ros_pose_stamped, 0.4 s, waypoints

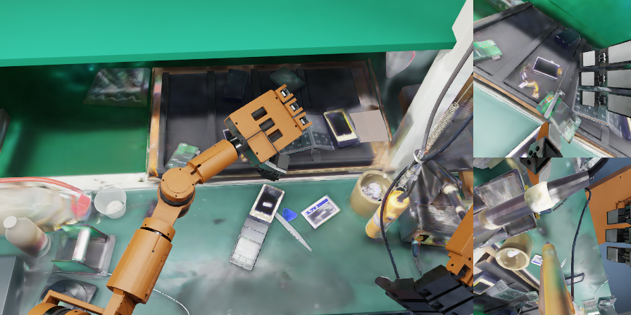R 323 -431 125, 56 2 -83, 1 -100 -2, 114, tips -129 -30 147, -227 -163 111, -204 -195 108, -175 -220 96. L 600 -87 117, 11 35 -93, 99 -10 9, 69, tips -134 53 133, -161 132 129, -137 160 128, -110 183 117. Camera 66 14 938, 54 -3 -84, -6 -100 0
right_pose: {position: {x: 0.3225, y: -0.4307, z: 0.1255}, orientation: {x: -0.956, y: -0.004, z: -0.293, w: 0.010}}
right_gripper: {position: 0.1140}
right_thumb: {thumb_x: -0.1290, thumb_y: -0.0300, thumb_z: 0.1474}
right_index: {index_x: -0.2270, index_y: -0.1626, index_z: 0.1105}
right_middle: {middle_x: -0.2037, middle_y: -0.1948, middle_z: 0.1081}
right_ring: {ring_x: -0.1753, ring_y: -0.2205, ring_z: 0.0959}
left_pose: {position: {x: 0.6002, y: -0.0872, z: 0.1171}, orientation: {x: -0.723, y: -0.665, z: -0.163, w: 0.091}}
left_gripper: {position: 0.0687}
left_thumb: {thumb_x: -0.1339, thumb_y: 0.0535, thumb_z: 0.1334}
left_index: {index_x: -0.1610, index_y: 0.1317, index_z: 0.1290}
left_middle: {middle_x: -0.1372, middle_y: 0.1603, middle_z: 0.1282}
left_ring: {ring_x: -0.1098, ring_y: 0.1833, ring_z: 0.1168}

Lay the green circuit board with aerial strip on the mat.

right_pose: {position: {x: 0.3224, y: -0.4307, z: 0.1254}, orientation: {x: -0.956, y: -0.004, z: -0.292, w: 0.010}}
right_index: {index_x: -0.2266, index_y: -0.1623, index_z: 0.1109}
right_middle: {middle_x: -0.2028, middle_y: -0.1943, middle_z: 0.1088}
right_ring: {ring_x: -0.1750, ring_y: -0.2203, ring_z: 0.0962}
left_pose: {position: {x: 0.6040, y: -0.0846, z: 0.1122}, orientation: {x: -0.722, y: -0.664, z: -0.171, w: 0.089}}
left_gripper: {position: 0.0677}
left_thumb: {thumb_x: -0.1336, thumb_y: 0.0536, thumb_z: 0.1335}
left_index: {index_x: -0.1616, index_y: 0.1322, index_z: 0.1289}
left_middle: {middle_x: -0.1371, middle_y: 0.1602, middle_z: 0.1282}
left_ring: {ring_x: -0.1096, ring_y: 0.1831, ring_z: 0.1168}
